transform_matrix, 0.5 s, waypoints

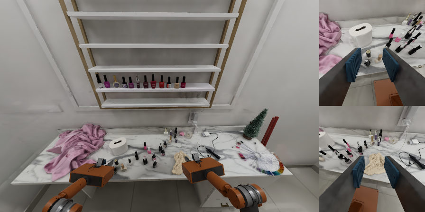R 382 -180 239, 77 16 -62, 20 -98 -1, 35. L 383 296 201, 78 -10 -61, -13 -99 0, 36. Base. Camera 56 0 811, 84 -1 -55, -1 -100 0
right matrix: 0.607 0.198 0.769 0.382 0.113 -0.980 0.163 -0.180 0.787 -0.012 -0.617 0.239; gripper: 0.035
left matrix: 0.608 -0.130 0.784 0.383 -0.078 -0.991 -0.104 0.296 0.790 0.002 -0.613 0.201; gripper: 0.036
base: 0.000 0.000 0.000

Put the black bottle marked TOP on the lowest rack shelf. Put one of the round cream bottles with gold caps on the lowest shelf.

right matrix: 0.606 0.197 0.771 0.382 0.105 -0.980 0.168 -0.180 0.789 -0.020 -0.615 0.239
left matrix: 0.602 -0.127 0.789 0.383 -0.076 -0.992 -0.102 0.297 0.795 0.001 -0.606 0.202; gripper: 0.035
base: 0.022 0.004 0.000
